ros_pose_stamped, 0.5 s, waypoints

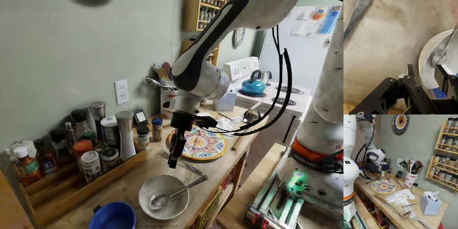R 307 356 81, -22 50 -84, -69 53 50, 37. Camera 21 661 468, 63 -64 -45, -70 -71 4
pose: {position: {x: 0.3075, y: 0.3557, z: 0.0813}, orientation: {x: -0.392, y: 0.874, z: 0.286, w: 0.004}}
gripper: {position: 0.0366}

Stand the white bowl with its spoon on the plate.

pose: {position: {x: 0.3130, y: 0.3662, z: 0.0884}, orientation: {x: -0.379, y: 0.880, z: 0.287, w: 0.003}}
gripper: {position: 0.0369}
